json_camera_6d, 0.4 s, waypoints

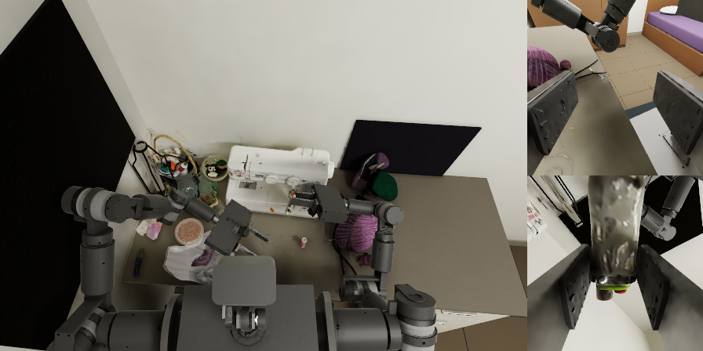R 96 72 1025, -98 -15 -14, 5 47 -88, 30. L -11 228 1017, 83 55 9, -43 75 -50, 55. Camera 1230, 0 -53 -85
{"right": {"position": [0.096, 0.072, 1.025], "rotation": [-0.192, 0.870, 0.455, 0.052, 0.472, -0.880], "gripper": 0.030}, "left": {"position": [-0.011, 0.228, 1.017], "rotation": [0.344, -0.378, -0.859, -0.434, 0.748, -0.503], "gripper": 0.055}}

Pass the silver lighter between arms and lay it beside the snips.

{"right": {"position": [0.096, 0.072, 1.024], "rotation": [-0.191, 0.871, 0.453, 0.054, 0.470, -0.881], "gripper": 0.000}, "left": {"position": [0.030, 0.167, 1.016], "rotation": [0.178, -0.693, -0.699, -0.164, 0.680, -0.715], "gripper": 0.056}}
